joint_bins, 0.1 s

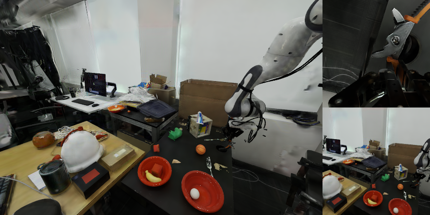R joints -17 49 -7 -117 19 166 12, 502 -248 86, 1 -1 -100, 80 60 0, 14. Camera 322 527 563, 70 -61 -36, -66 -76 1

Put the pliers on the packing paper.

128 130 125 132 132 124 137 1
